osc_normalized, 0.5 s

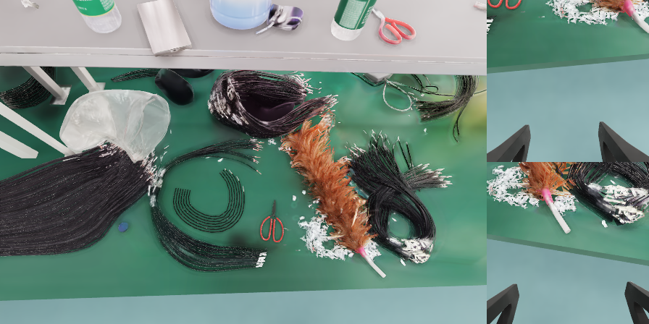R 532 -120 146, 76 14 -64, 17 -99 -1, 89. L 508 152 145, 65 -13 -75, -14 -99 6, 57. Base. Camera 732 377 758, 41 -5 -91, -4 -100 4

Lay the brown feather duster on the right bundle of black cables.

[0.115, 0.041, -0.049, -0.062, 0.153, 0.032, -0.98, 0.114, 0.124, -0.106, 0.177, 0.362, 0.001, -0.26, 0.000, 0.000, 0.000]
